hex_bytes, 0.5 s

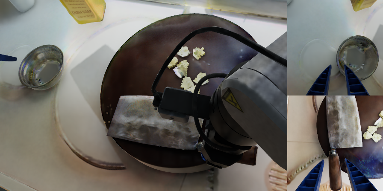R -59 573 207, -39 91 15, 32 -2 95, 47. L -569 615 502, 36 88 30, 88 -22 -42, 29. Camera 693, -27 85 46, 95 30 0

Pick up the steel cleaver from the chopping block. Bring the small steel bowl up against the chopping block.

80C7FDA738077FF7FE8BA8197EC9C1800800800BA3
